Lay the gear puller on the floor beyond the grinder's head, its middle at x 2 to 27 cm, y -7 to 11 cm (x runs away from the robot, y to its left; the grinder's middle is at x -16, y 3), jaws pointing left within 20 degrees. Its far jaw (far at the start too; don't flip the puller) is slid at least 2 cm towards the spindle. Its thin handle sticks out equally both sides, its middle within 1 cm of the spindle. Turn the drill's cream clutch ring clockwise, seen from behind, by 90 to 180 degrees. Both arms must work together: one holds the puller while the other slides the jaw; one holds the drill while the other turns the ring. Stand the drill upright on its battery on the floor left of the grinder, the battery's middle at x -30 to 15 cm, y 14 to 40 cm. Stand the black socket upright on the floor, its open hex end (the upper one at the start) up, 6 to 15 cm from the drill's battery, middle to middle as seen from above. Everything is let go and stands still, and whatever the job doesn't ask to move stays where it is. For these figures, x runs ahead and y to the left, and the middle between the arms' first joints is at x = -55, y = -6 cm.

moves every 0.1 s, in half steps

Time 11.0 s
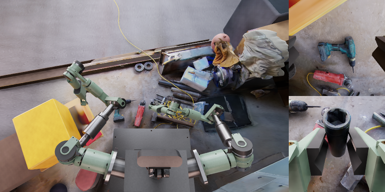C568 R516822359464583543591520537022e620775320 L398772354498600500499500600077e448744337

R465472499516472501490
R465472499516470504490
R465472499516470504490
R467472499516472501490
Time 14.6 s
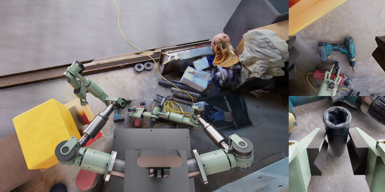C568 R466859357434567533544499590022e595777314 L398772354498600500499500600077e448744337

R500504500e498524465
R499506499
R499506499
R500504500
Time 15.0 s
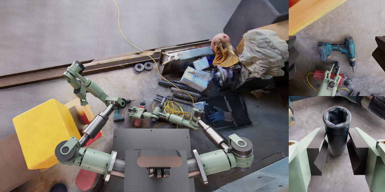C568 R467861357434568533544500590022e594780310 L398772354498600500499500600077e448744337

R500504500e497510483
R500506500e497510483
R500506500
R500506500
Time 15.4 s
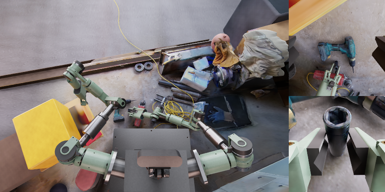C568 R466861356433567533544500590022e594781308 L398772354498600500499500600077e448744337

R500500500
R500500500
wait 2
R500500500500500500523
R500500500500500500523
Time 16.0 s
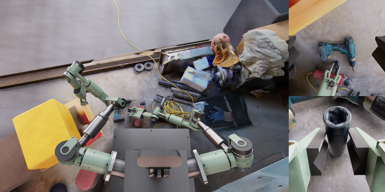C568 R466861356433567533544500590030e594781308 L398772354498600500499500600077e448744337

R500500500500500500521
R500500500500500500508
hold
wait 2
R513478493
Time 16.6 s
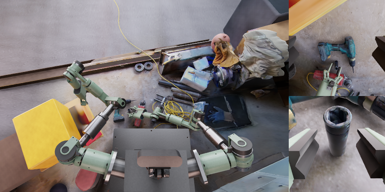C568 R466860356433567532544500590043e595781308 L398772354498600500499500600077e448744337

R527456487
R544436487
R555422486e569520486
R562420496e569514492
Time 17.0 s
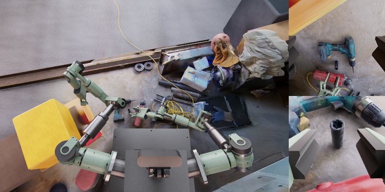C568 R475846352433567532543501590043e607784307 L398772354498600500499500600077e448744337

R568422507
R572424509
R575426514
R574426513
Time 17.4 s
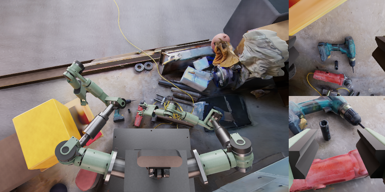C568 R491830355433567532544500590043e622782310 L398772354498600500499500600077e448744337

R572426514
R541458509
R510492504
hold
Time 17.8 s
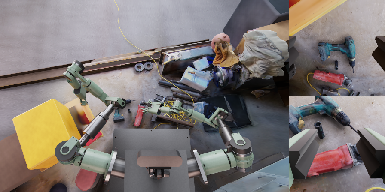C568 R498821357433567533544500590043e629780313 L398772354498600500499500600077e448744337

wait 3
R501502501499502499500e500500500
R507510510496508499500e496500501
R513520518491514497500e492500503
R520532525487522493500e485498505
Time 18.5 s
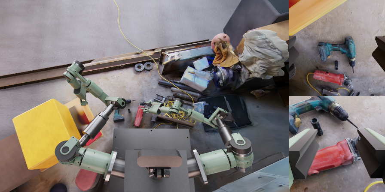C568 R500825358437570534551505586043e628780313 L398772354498600500499500600077e448744337

R527540532483528492500e477498506
R533544538481534490500e477498506
R540548542480540492500e473498508
R546548544480544492500e473496508
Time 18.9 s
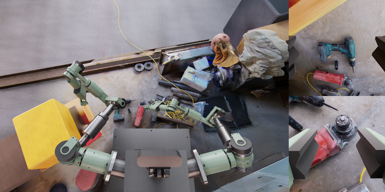C568 R508835366452579538574512567043e623780314 L398772354498600500499500600077e448744337

R553548543480548489500e468496508
R559546540483552489500e465496508
R563542538484556490500e468494508
R566536536487556490500e468494508
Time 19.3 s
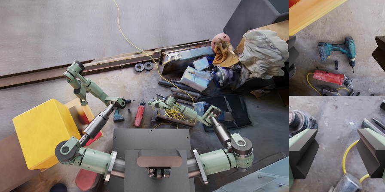C568 R521845375475587542595513529043e616778316 L398772354498600500499500600077e448744337

R567530531491556492500e469494506
R566524527494554492500e470494505
R563518522497552492500e470494505
R558514517498548493500e473494505
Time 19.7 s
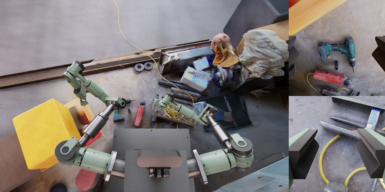C568 R536850381499590544599508488043e609777317 L398772354498600500499500600077e448744337

R554508513500542494500e476494505
R547504509501538496500e479494502
R538502506501530496500e482496502
R527500504501522496500e484496502
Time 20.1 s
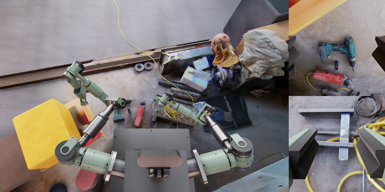C568 R545851383513589543593505462043e606776318 L398772354498600500499500600077e448744337

R514500503503514497500e490498502
R504500501e496498501
R501498499
hold
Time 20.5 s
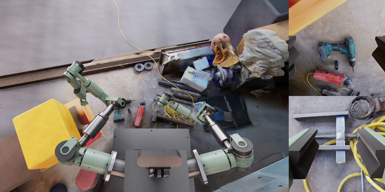C568 R546851383516589544591504459043e605776318 L398772354498600500499500600077e448744337

hold
hold
hold
R503510506499500499484
R507520513497500497484
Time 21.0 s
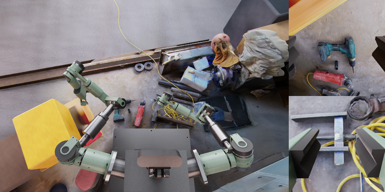C568 R547853384517589543591503458032e604776318 L398772354498600500499500600077e448744337

R507520513499500496488
R504518510
R503518508500498497500
R504516507
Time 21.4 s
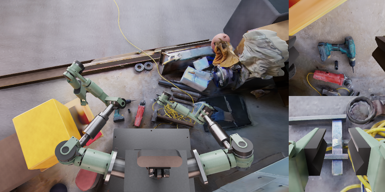C568 R549856386519588543591501458025e603775318 L398772354498600500499500600077e448744337

R504514507499500499500
R504512507
R502510507
R503510506500500497500
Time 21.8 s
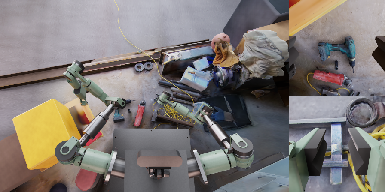C568 R550859387520588542591500458025e602775318 L398772354498600500499500600077e448744337

R501508504e489504492
R499506504
R500508503
R503508503
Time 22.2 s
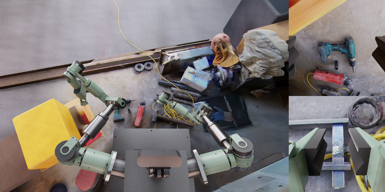C568 R550860388520588542591499458025e600775318 L398772354498600500499500600077e448744337

R503506503
R501506501
R500506503
R500506503
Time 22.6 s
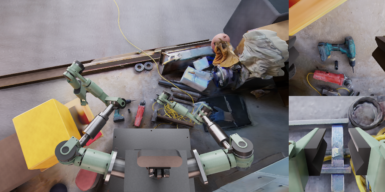C568 R550862389520588542591499458025e600776317 L398772354498600500499500600077e448744337

R500504503
R501504501
R501504501
R501504501
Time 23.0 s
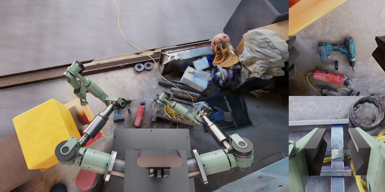C568 R550863389520588542591499458025e600776317 L398772354498600500499500600077e448744337

R500504503
R500504503
R501504501
R501504501
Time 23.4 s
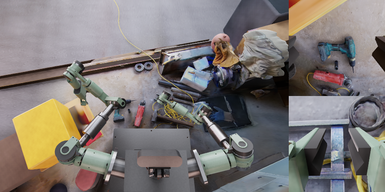C568 R551864390520588542591499458025e600776317 L398772354498600500499500600077e448744337

R500504503
hold
R500502500
hold
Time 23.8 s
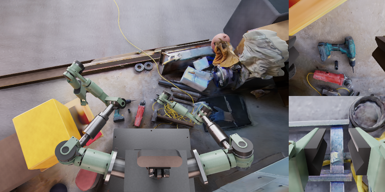C568 R551864390521588542591499458025e599776317 L398772354498600500499500600077e448744337

hold
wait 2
R499502499500500500475
R497502500500498500475
R501494504511498494485
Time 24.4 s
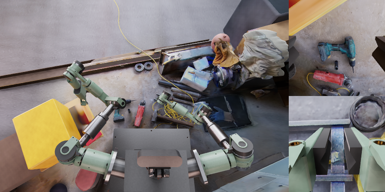C568 R551864390521588543591499458015e599776317 L398772354498600500499500600077e448744337

R503484508524500490486
R504482510525498488486
R504482513522498488486
R505482515520500491490
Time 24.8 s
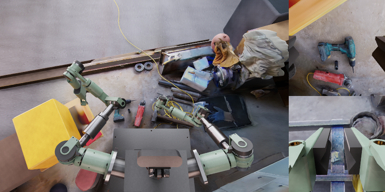C568 R552861393527577558591499459015e598778314 L398772354498600500499500600077e448744337

R506484517515500493490
R509490520508500497490
R509492522
R509494525
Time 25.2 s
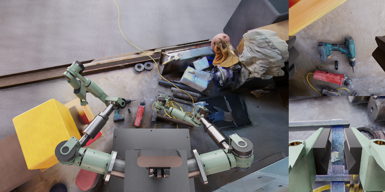C568 R554859396529573562591498459015e597778314 L398772354498600500499500600077e448744337

R510494527e500500500
R509496517e499502496
R509498514
R509496522
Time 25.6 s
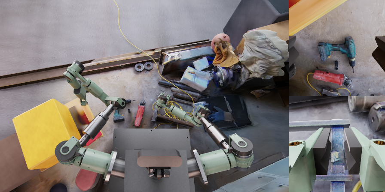C568 R556858401529573562591498459015e598777315 L398772354498600500499500600077e448744337

R509496520
R506486514
R506474514
R503464517501498499490
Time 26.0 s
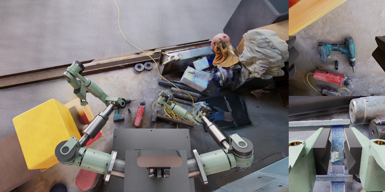C568 R557854404529573562591498459015e599776317 L398772354498600500499500600077e448744337

R502462518499496499490
R479452516496488501490
R461442515492480503490
R454438514490476504490
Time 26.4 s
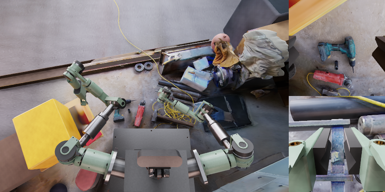C568 R551844407521576561596497471015e602773322 L398772354498600500499500600077e448744337

R449436512490476504490
R472466506494488503490e497494506
R493492502e496506493
hold
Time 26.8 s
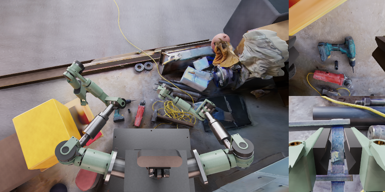C568 R547837409515579560598498478015e603770324 L398772354498600500499500600077e448744337

hold
hold
hold
R489508500497496500490e496498501
R460532498492486500490e480494503
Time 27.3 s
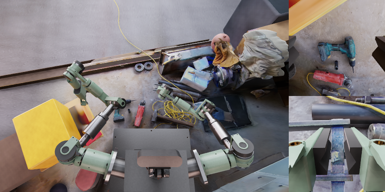C568 R546838409515579559598498479015e603770324 L398772354498600500499500600077e448744337

R429560493484476502490e463488503
R408574489482468502490e449484501
R401576488483468503490e442482500
R406568490487472507490e442480497
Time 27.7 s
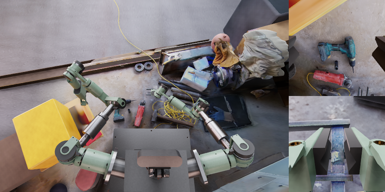C568 R526855407500586550600498504015e591767324 L398772354498600500499500600077e448744337

R424554496492476509490e450484497
R445536500494482506490e459486496
R468518502497490503490e473490496
R486506500e490496499
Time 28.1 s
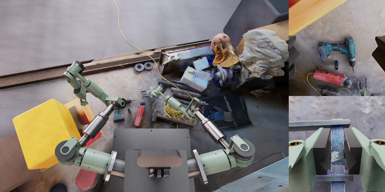C568 R516861407491588547599502515015e584764324 L398772354498600500499500600077e448744337

hold
hold
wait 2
R500502500
R500504500
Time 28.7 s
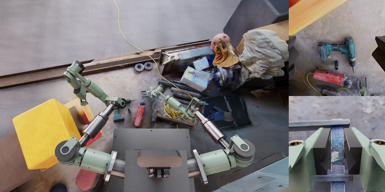C568 R516861407491588547599502515015e583764324 L398772354498600500499500600077e448744337

R500506500
R500506500
R500504500
R500504500
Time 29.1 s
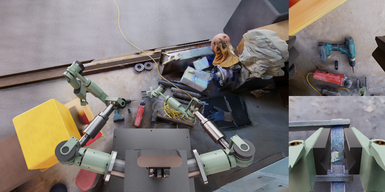C568 R516862407491588547599502515015e582764323 L398772354498600500499500600077e448744337

R500506500
R500506500
R500504500e494508489
R500504500e494508489
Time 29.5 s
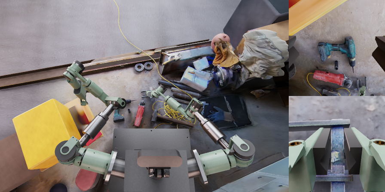C568 R516863407491588547599502515015e581764322 L398772354498600500499500600077e448744337

R500508497
R501506499
R500504500
R500506500
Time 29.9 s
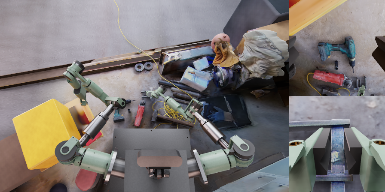C568 R516865407491588546599502515015e581765321 L398772354498600500499500600077e448744337

R500506500
R500504500
R500504500
R500504500
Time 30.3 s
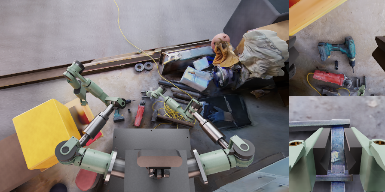C568 R516866407491588547599502515015e580765321 L398772354498600500499500600077e448744337

R500506500
R500506500
R500500500
R500500500
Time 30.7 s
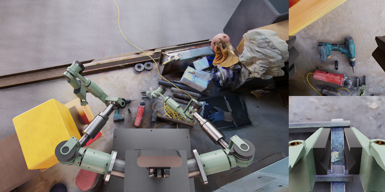C568 R516866408491588547599502515015e579764321 L398772354498600500499500600077e448744337

R503504500
hold
R500500500500500500516
R499500499500500500516
R499502499500500500515
R500500500500500500506
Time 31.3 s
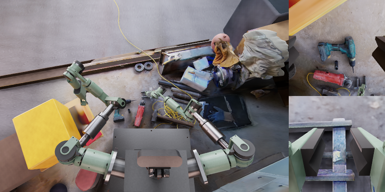C568 R515866407490588547599502516029e579764321 L398772354498600500499500600077e448744337

hold
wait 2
R503486491
R505470483
R505456472494500497500
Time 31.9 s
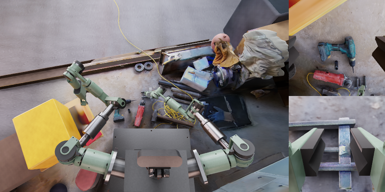C568 R515861404490588546599503516029e584766322 L398772354498600500499500600077e448744337

R509452456486500495500
R510450446479500493500
R512448439474500492500
R506470465484500493500
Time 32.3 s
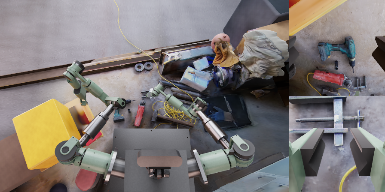C568 R517851393495594533599500515029e586764325 L398772354498600500499500600077e448744337

R500494494e493502496
Re497506492
hold
hold
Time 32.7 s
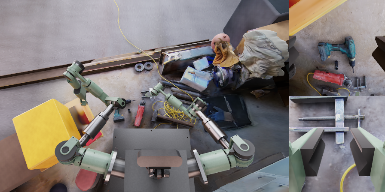C568 R517850393495595532599500516029e585764324 L398772354498600500499500600077e448744337

hold
R501510496
R504522493
R503526491
R501524493
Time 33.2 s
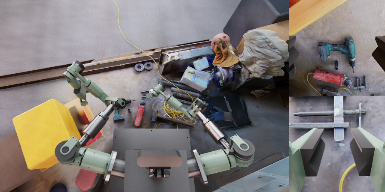C568 R517855392496595532599499516029e586765323 L398772354498600500499500600077e448744337

R501514496
R501512499
R501518499
R501518499e494510486
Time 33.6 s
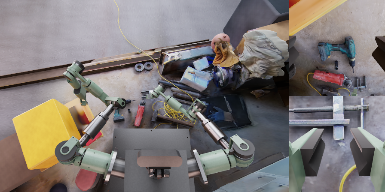C568 R518858391496595532599499516029e585766322 L398772354498600500499500600077e448744337

R501516499
R500516497
R500514497
R500510500
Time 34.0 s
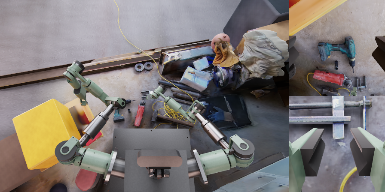C568 R518861391496595532599500515029e584767320 L398772354498600500499500600077e448744337

R500508503
R499508501
R499508501
R499508501
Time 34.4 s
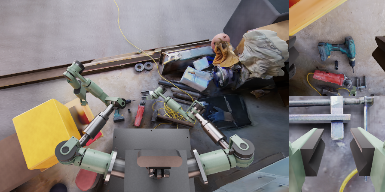C568 R518863391496595531599499515029e583767320 L398772354498600500499500600077e448744337

R499508501
R499506501
R499504501
R499504501
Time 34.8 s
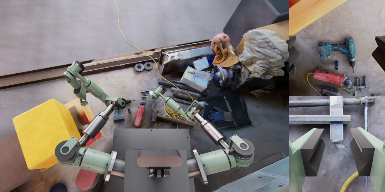C568 R518865391496595532599499515029e582767320 L398772354498600500499500600077e448744337

R499506501
R500504503
R499504501
R499504501
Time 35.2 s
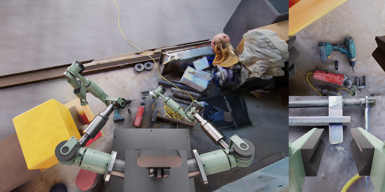C568 R518866392496595532599499515029e581767320 L398772354498600500499500600077e448744337

R500504500
R499504501e496506490
R499504501
R497504500
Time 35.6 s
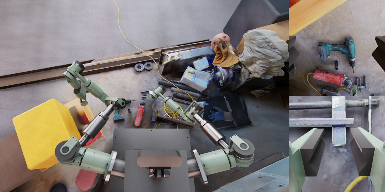C568 R518866392496595532599500515029e580766319 L398772354498600500499500600077e448744337

R500506500
R500504500
hold
hold
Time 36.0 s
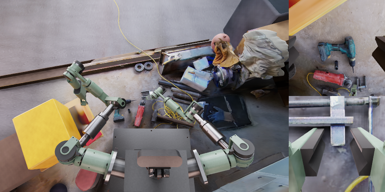C568 R518867392496595531599499515029e580766319 L398772354498600500499500600077e448744337

hold
hold
R500500500501500501471 L500500500500500500460
R500500500500500500471 L500500500500500500460
R499502499500500500482 L500500500500500500460
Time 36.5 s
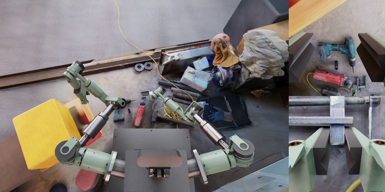C568 R517867392495595532599500516015e580767318 L398772354498600500499500600039e448744337

R499498501500500500486 L500500500500500500460
R500500500500500500486 L500500500500500500471
R499498501501500501486 L500500500500500500486
hold
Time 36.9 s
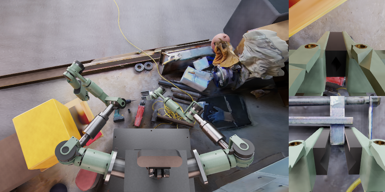C568 R517867392495595532599500516015e580767318 L398772354498600500499500600000e448744337

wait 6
L497500503e500500500
L492500511500506503500e499500501
L483498526502512507500e499498501
L475496540503516511500e497498503
